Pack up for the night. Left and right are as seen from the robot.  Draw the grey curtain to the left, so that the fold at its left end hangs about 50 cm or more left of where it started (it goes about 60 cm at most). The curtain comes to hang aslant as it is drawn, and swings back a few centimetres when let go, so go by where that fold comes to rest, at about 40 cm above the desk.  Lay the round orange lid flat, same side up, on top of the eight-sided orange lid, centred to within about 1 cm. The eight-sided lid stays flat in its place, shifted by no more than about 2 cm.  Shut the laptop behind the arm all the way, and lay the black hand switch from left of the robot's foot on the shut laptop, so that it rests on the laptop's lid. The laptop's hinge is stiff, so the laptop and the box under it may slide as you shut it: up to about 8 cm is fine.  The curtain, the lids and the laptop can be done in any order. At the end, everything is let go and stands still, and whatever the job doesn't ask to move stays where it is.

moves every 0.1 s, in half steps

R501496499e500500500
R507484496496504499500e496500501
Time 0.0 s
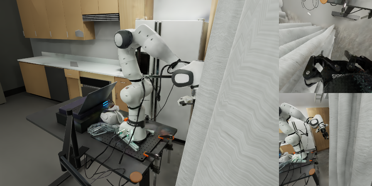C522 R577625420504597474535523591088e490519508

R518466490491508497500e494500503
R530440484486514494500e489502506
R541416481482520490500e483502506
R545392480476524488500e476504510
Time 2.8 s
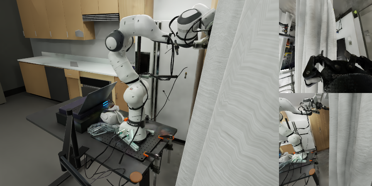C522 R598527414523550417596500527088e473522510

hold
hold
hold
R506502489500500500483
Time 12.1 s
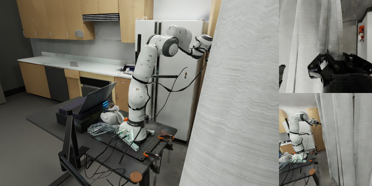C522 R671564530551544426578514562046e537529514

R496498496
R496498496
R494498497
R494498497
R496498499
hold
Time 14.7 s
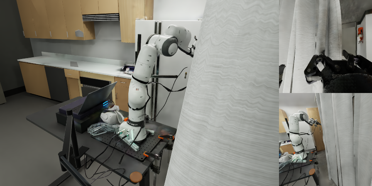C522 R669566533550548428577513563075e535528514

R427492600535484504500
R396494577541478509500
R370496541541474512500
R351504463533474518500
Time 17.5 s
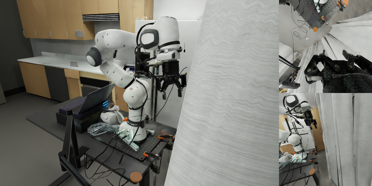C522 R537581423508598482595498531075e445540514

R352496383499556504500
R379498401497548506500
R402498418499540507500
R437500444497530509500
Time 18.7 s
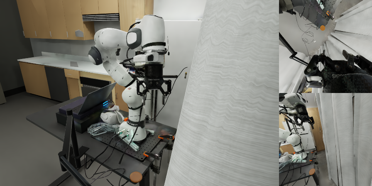C522 R517581407501598480600500504075e448538517

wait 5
R499500501e499502501
R492498500500502500500e501500507
R480498497500506500500e506498517
R465494496499510499500e514496528
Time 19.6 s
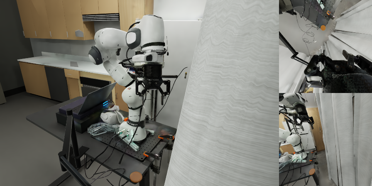C522 R515581406500598480600501502075e448537518

R450492496499516499500e522494541
R439490496499520499500e532492551
R431486499497522500500e543488559
R425486502497526500500e553486566
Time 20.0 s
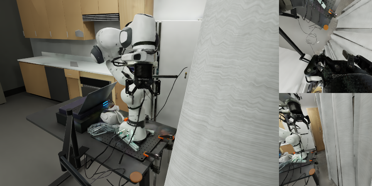C522 R503579405496598479599501489075e452537524

R418484506499528499500e566484570
R412486509499530499500e577482570
R405486511499532499500e588480570
R398486515499536499500e598480566
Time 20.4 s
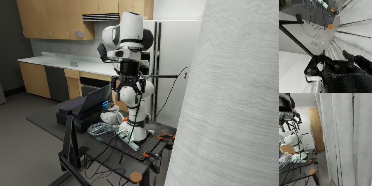C522 R487577407491597479595502470075e461535534

R393486521499538499500e608478561
R389488525497540497500e616478553
R384488532496540499500e625480544
R383490539497542500500e630480533
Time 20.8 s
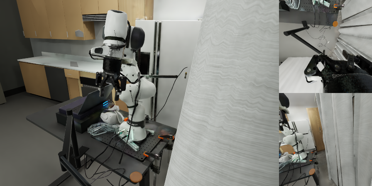C522 R464575413485597482584503446075e478533543

R382492546499544499500e633480518
R382496555499546499500e634480506
R382498561499546499500e634480492
R382498566499546499500e631480477
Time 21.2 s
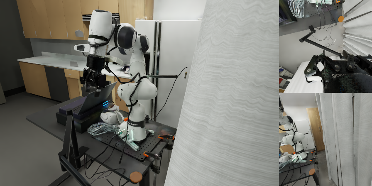C522 R446574423480597486568503427075e494531545

R386500573499546499500e628482463
R388502580497548497500e621482451
R393504586497548497500e613482439
R396506592497546497500e603484430
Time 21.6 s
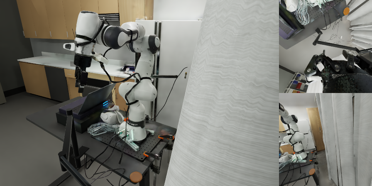C522 R427575438477597492545503411075e511529540

R403506596497546497500e593484423
R409508598497544497500e580484416
R418508601497544497500e570486412
R425510603497542497500e559486409
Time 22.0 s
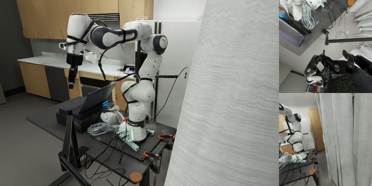C522 R413576456477597499520504402075e523527529

R430512603494540497500e547488409
R437512601494538497500e534488411
R446512598494536497500e526490413
R454512595494534497500e518490419
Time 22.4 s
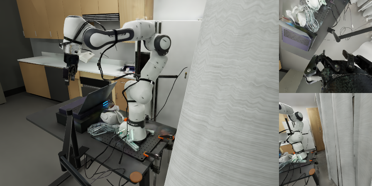C522 R403578475479598503497503400075e529526518

R460510589496530499500e511492424
R465510581494528500500e505492429
R471510572494524500500e501494436
R477510564494522500500e497494443
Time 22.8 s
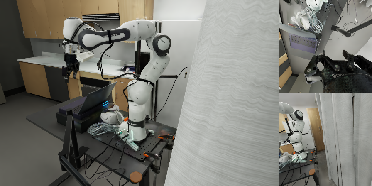C522 R399580490480598507480503402075e530525509

R481508554494518500500e495494451
R483506540494514500500e494496458
R486504526494508500500e494496466
R489502511496504501500e497498475
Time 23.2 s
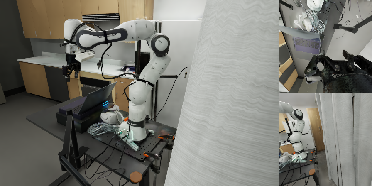C522 R397581499482598508471502404075e529524504

R490500499e498498482
R491498492494496503500
R493498487494496503500
R493498487494496503500
R494498489494496503500
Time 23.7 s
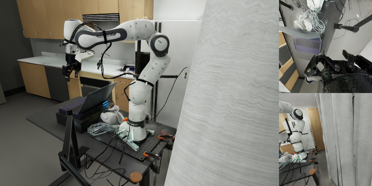C522 R397581500482598508470502405075e529524503

R494498489494496503500
R494500492
R497500494
hold
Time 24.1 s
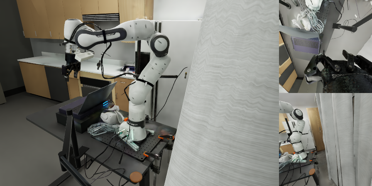C522 R396581498481598505471500404075e529524502

hold
hold
hold
hold
R520510514506502497460
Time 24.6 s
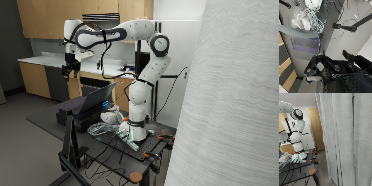C522 R396581498481598505471500404074e529524501

R538518529508506494460
R578534557517510489460
R614546584525516483460
R647554607532520478460e592546509
